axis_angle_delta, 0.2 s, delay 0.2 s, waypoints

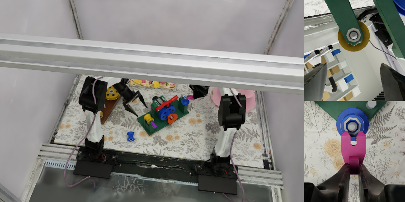R 335 -166 172, 9 58 -81, 99 -13 2, 10. L 227 106 142, -27 -67 -70, 59 -68 43, 60. Camera -585 -59 1262, 62 8 -78, 13 -99 0

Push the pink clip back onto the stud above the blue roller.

right position: 0.1 1.0 0.0; rotation: 0.77 0.52 -0.38 0.8; gripper: 0.0
left position: -0.1 0.0 0.0; rotation: 0.55 0.75 -0.36 0.1; gripper: 6.0
